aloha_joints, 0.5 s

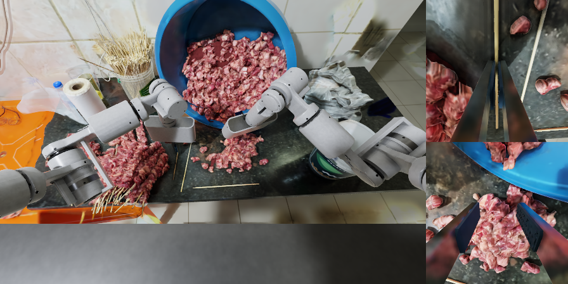R joints -42 91 45 -74 24 88 24, 523 -93 82, 37 15 -92, 36 -93 0, 45. L joints -133 -105 147 -55 -28 91 -51, 486 141 19, 0 -1 -100, -6 -100 1, 3. Torso joints 223. Base. Head 0 56. Camera 61 2 710, 56 0 -83, 0 -100 0
[-2.324, -1.832, 2.557, -0.954, -0.494, 1.592, -0.884, 0.03, -0.726, 1.585, 0.778, -1.300, 0.417, 1.535, 0.422, 0.48, 0.223, 0.000, 0.000, 0.000, 0.000, 0.976]

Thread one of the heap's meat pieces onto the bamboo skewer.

[-2.323, -1.669, 2.539, -1.427, -0.580, 1.772, -0.785, 0.00, -0.726, 1.585, 0.778, -1.300, 0.417, 1.535, 0.422, 0.47, 0.223, 0.000, 0.000, -0.001, 0.000, 0.976]
